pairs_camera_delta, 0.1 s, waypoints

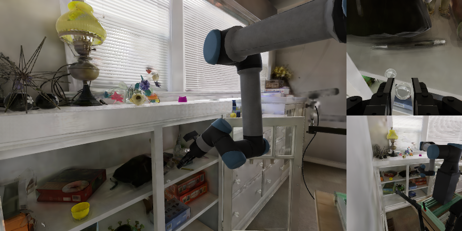R 39 238 815, -57 68 45, 54 -10 84, 17. Camera 421, -2 -99 -11

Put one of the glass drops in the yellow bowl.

position x=-31 y=-48 z=-93 rotation rx=+0.3 ry=-0.2 rz=+0.2 grip=-17
